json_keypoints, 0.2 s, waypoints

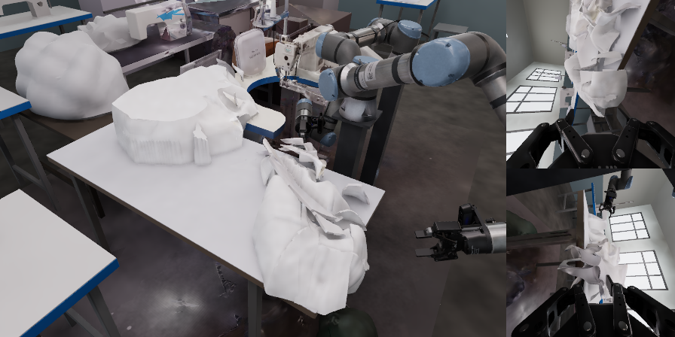R 168 450 -5, -44 89 -11, 2 14 99, 46. L -374 844 87, 86 41 -31, -22 -25 -94, 88. Camera -351 1600 810, 44 -66 -61, -83 -56 1
{"right": {"points": [220.4, 342.9, 8.5, 167.0, 445.3, -37.9, 168.6, 454.5, 27.7]}, "left": {"points": [-476.8, 794.8, 123.6, -385.7, 831.0, 35.9, -362.2, 858.0, 137.3]}}

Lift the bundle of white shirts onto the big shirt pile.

{"right": {"points": [220.4, 343.0, 8.6, 167.5, 448.0, -18.8, 168.2, 451.9, 8.8]}, "left": {"points": [-479.6, 793.2, 92.1, -384.8, 831.9, 9.5, -365.1, 854.4, 112.8]}}
